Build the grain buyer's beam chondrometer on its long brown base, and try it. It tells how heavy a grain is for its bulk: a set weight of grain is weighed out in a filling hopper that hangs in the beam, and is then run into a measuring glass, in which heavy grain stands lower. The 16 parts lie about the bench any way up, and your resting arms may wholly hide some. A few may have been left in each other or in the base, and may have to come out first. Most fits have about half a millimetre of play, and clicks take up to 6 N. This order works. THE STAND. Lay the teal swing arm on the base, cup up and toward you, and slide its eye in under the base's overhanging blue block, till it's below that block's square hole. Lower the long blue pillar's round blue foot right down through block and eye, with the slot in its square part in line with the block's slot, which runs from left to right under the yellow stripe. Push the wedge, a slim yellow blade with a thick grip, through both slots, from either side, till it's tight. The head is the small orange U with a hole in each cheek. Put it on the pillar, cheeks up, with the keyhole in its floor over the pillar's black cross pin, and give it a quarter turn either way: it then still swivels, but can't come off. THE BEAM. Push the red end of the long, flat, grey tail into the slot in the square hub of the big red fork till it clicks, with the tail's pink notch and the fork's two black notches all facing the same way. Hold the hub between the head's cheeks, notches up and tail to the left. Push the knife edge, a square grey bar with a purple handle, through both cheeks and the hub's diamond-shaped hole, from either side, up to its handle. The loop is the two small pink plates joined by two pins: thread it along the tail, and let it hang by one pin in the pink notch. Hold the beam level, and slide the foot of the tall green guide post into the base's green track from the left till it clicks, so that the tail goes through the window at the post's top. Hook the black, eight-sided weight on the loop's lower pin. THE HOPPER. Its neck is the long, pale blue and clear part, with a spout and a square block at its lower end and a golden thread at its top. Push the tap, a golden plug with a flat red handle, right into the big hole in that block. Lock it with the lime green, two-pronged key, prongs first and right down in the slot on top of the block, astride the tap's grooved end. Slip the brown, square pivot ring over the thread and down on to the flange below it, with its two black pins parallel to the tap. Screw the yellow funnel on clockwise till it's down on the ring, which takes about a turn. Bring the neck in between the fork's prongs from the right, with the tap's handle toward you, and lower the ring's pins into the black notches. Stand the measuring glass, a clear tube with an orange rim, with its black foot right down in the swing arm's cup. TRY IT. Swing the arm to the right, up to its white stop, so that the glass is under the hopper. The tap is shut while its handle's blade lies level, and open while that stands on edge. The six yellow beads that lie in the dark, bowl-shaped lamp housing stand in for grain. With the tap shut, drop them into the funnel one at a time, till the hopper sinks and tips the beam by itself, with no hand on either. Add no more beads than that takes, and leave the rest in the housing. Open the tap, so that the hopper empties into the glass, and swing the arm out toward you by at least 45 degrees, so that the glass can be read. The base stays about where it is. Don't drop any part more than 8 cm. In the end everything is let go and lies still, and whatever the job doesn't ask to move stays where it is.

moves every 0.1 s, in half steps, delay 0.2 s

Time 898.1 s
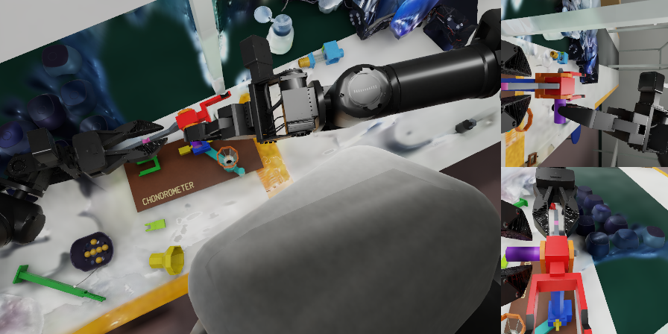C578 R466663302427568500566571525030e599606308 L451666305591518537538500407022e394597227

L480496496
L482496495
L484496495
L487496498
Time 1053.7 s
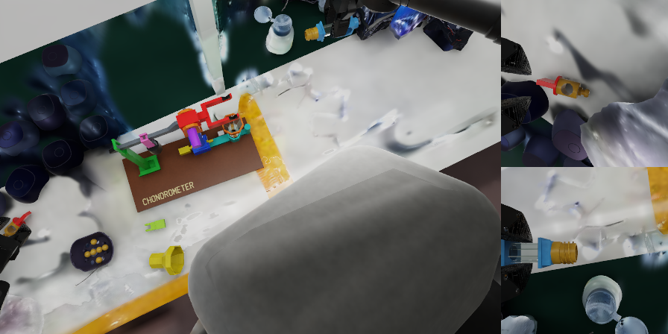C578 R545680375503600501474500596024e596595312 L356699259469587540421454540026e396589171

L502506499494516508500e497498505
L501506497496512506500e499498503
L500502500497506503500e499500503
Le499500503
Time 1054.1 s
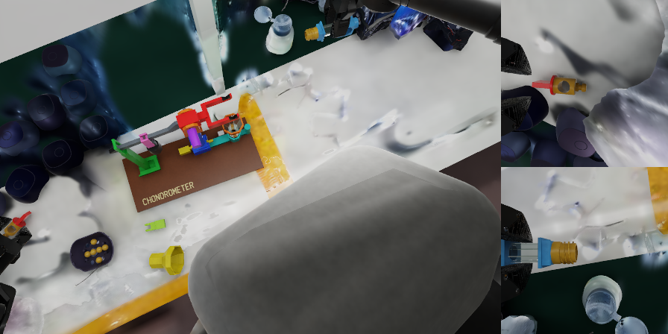C578 R545680375503600501474500596024e596595312 L356701258468586539430451551026e395589171

hold
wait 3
L496510506
L492520509
L492524507
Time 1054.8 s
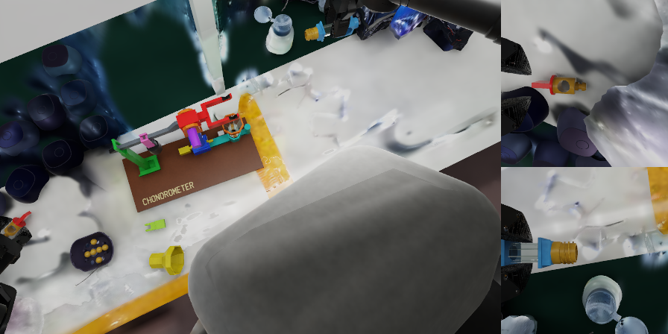C578 R545680375503600501474500596024e596595312 L356701258468586539431451553026e395589172

L491522505500502500500
L491520505
L494514502
L497512503
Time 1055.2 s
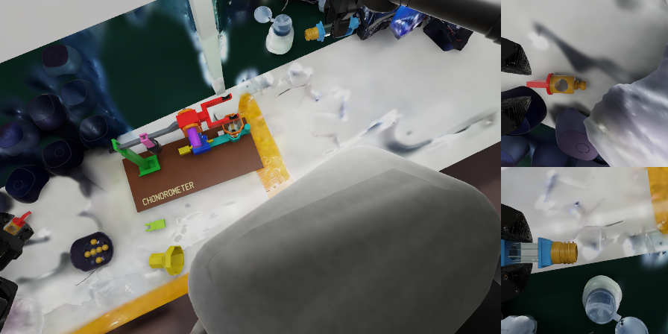C578 R545680375503600501474500596024e596595312 L354705260468586539432450553026e393589177

L495512504
L495514504
L494514502
L497512503
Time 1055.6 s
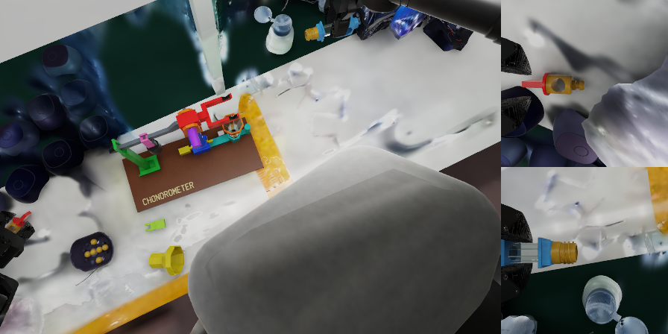C578 R545680375503600501474500596024e596595312 L353707261468586539432450554026e392589180

L496512501
L497510503
L497506499
L498506501
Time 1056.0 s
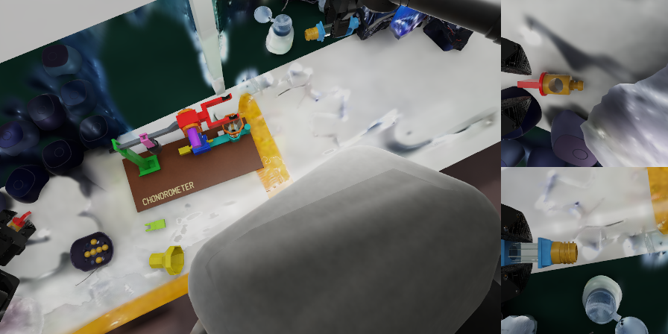C578 R545680375503600501474500596024e596595312 L353709262468586539432450554026e391589183

L498508501
L498508501
L498508501
L496508501
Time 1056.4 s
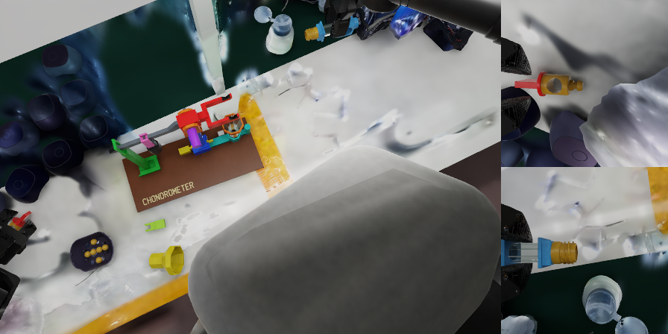C578 R545680375503600501474500596024e596595312 L352711263468586539432450554026e391590184

L496508501
L496510501
L498510501
L498508501
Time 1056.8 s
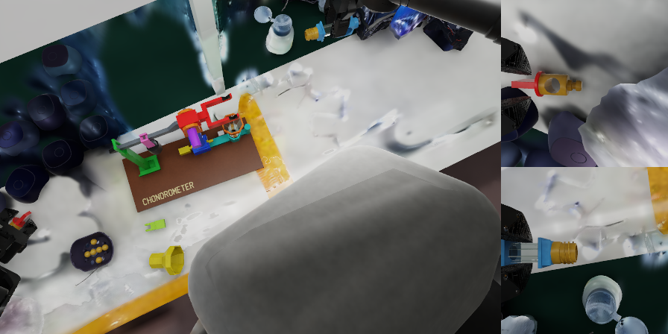C578 R545680375503600501474500596024e596595312 L352712263468586539432450554026e391590186

L496508501
L498506501
hold
hold
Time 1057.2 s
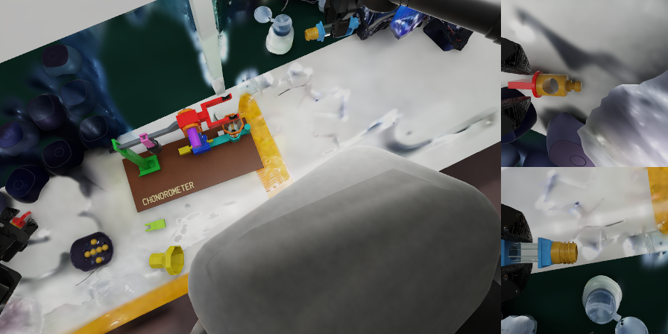C578 R545680375503600501474500596024e596595312 L351713264468586539432451554026e390590188

hold
L500500500500500500473
L500500500500502500473
L500500500500502500482
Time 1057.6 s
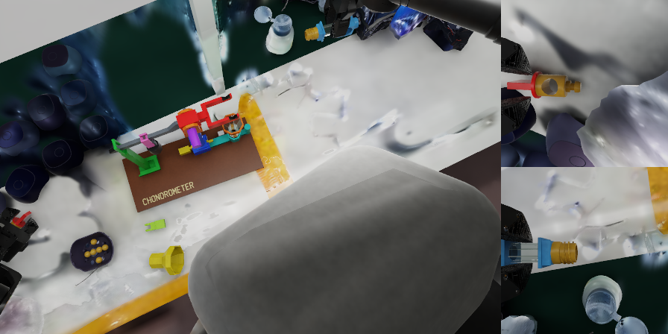C578 R545680375503600501474500596024e596595312 L351714264468586539432451554022e390590188

L499500498500500500493
L499500498500500500493
L500500500500500500493
hold
